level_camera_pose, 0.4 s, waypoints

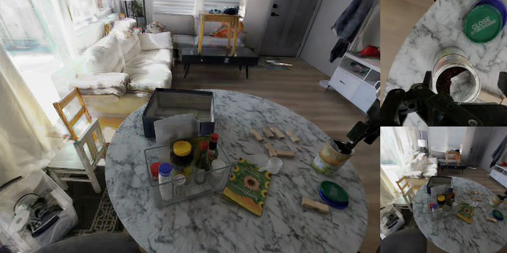R 577 400 440, 1 100 -1, -95 1 -32, 87. Camera 566, 3 62 78, 100 -5 0
R644600360501600499405501468087

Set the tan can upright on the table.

R645600362500600500405500468087
